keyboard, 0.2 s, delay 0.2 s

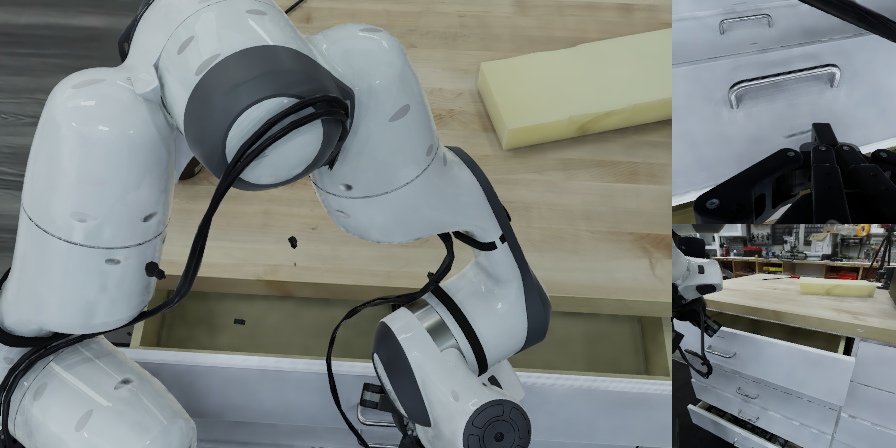R 75 1168 644, -20 81 55, -96 -28 7, 1. Camera 1298, 0 79 62, 100 0 0

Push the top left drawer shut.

> f4 w13 x1
